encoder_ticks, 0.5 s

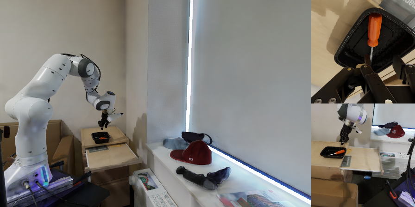R joints -2 36 19 -107 26 155 -100, 663 230 136, 17 40 -90, -98 8 -15, 41. Camera -376 -828 539, 87 47 -13, 47 -88 2
2026,2459,2265,825,2347,3813,915,41

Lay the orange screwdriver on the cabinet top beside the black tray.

2018,2473,2276,846,2356,3816,895,41
